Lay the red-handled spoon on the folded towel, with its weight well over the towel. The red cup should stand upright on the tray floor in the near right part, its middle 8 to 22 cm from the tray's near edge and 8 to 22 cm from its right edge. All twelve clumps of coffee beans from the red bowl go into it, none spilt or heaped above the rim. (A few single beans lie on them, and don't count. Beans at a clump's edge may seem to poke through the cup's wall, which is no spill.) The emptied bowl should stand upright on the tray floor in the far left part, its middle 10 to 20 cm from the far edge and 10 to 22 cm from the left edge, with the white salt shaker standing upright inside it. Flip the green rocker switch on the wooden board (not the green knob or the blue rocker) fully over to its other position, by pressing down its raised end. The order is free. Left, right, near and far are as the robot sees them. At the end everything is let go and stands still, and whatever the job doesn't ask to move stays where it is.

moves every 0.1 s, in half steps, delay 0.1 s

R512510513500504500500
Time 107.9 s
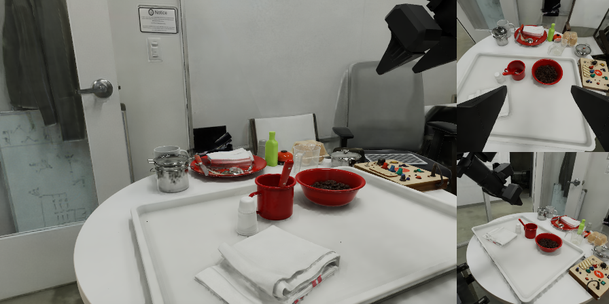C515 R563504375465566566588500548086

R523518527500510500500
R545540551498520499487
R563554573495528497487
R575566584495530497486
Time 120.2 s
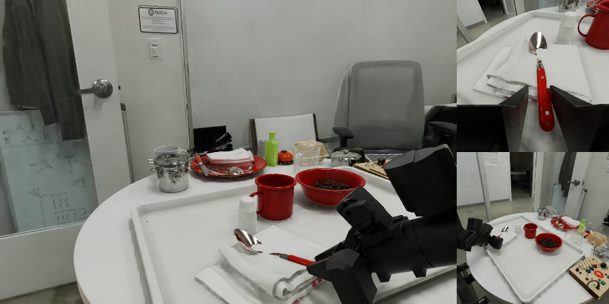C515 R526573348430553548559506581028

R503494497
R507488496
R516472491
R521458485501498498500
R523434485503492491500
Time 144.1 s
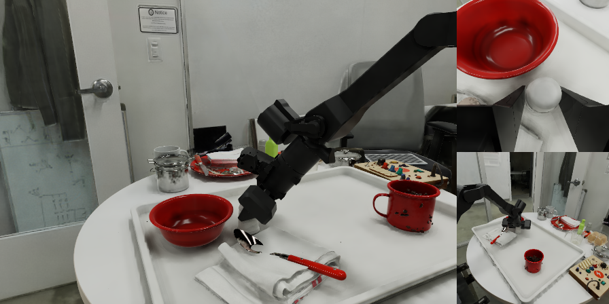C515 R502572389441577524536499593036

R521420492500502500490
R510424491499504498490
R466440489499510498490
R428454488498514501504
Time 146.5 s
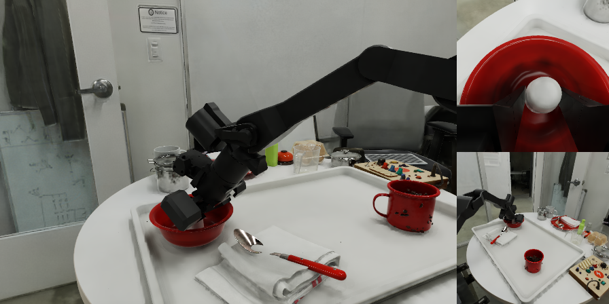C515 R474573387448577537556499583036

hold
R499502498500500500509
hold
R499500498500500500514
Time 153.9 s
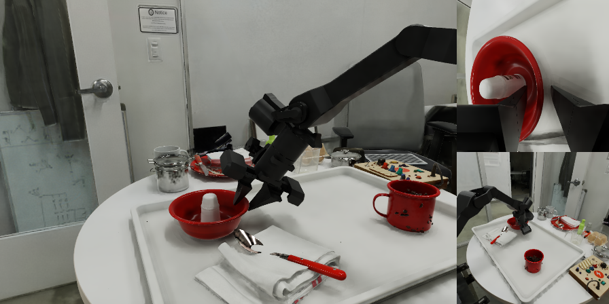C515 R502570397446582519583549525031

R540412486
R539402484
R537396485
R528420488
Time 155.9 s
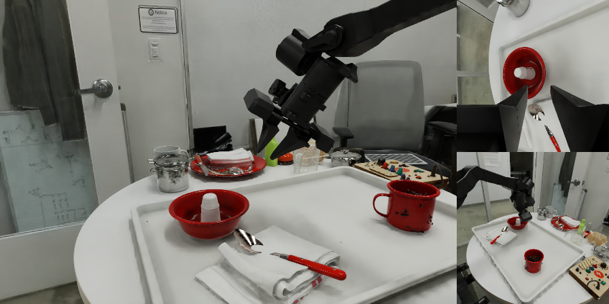C515 R512542393445582519583550525030

done
